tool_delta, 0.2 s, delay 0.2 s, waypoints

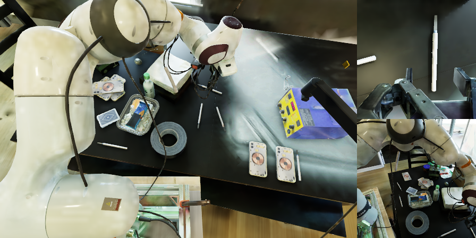R 193 750 560, 0 100 1, 44 -1 90, 61. Camera 809, 3 90 44, 100 -4 0

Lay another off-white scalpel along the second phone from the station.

R505513507502500498499
